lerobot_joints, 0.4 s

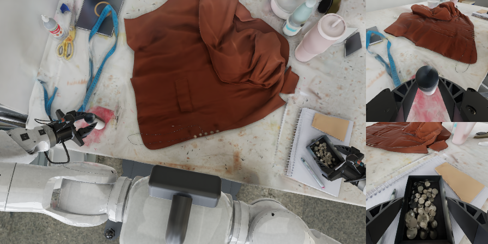R joints 6 18 -46 -75 49 -20 54, 240 -513 45, 49 50 -72, 71 -70 -1, 84. L joints 84 29 -8 -118 -61 -35 -12, 194 371 92, 53 -46 -71, -65 -76 1, 44. Camera 98 10 1072, 15 3 -99, 19 -98 0
{"right_j1.pos": 6.3, "right_j2.pos": 18.5, "right_j3.pos": -46.1, "right_j4.pos": -75.3, "right_j5.pos": 49.4, "right_j6.pos": -20.0, "right_j7.pos": 54.3, "right_grip.pos": 94, "left_j1.pos": 84.5, "left_j2.pos": 29.2, "left_j3.pos": -8.2, "left_j4.pos": -118.2, "left_j5.pos": -60.8, "left_j6.pos": -35.4, "left_j7.pos": -11.6, "left_grip.pos": 49}

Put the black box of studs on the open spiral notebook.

{"right_j1.pos": 6.5, "right_j2.pos": 18.3, "right_j3.pos": -46.4, "right_j4.pos": -75.1, "right_j5.pos": 49.5, "right_j6.pos": -20.8, "right_j7.pos": 54.3, "right_grip.pos": 100, "left_j1.pos": 84.4, "left_j2.pos": 29.4, "left_j3.pos": -8.0, "left_j4.pos": -118.4, "left_j5.pos": -60.2, "left_j6.pos": -35.3, "left_j7.pos": -10.5, "left_grip.pos": 80}
